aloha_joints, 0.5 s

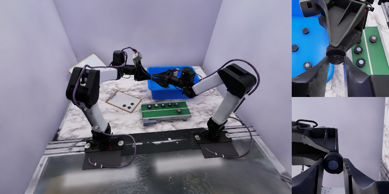R joints 31 87 33 58 -24 95, 299 -2 229, 56 82 5, -3 8 -100, 28. L joints -20 85 57 13 71 14, 295 39 243, -1 -100 -9, -100 1 1, 22. Camera -386 112 710, 73 -6 -68, -8 -100 0
[-0.350, 1.482, 0.992, 0.231, 1.235, 0.239, 0.25, 0.549, 1.524, 0.575, 1.014, -0.424, 1.651, 0.31]

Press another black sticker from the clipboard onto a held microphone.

[-0.385, 1.504, 1.000, 0.270, 1.201, 0.209, 0.13, 0.548, 1.522, 0.574, 1.015, -0.425, 1.650, 0.17]
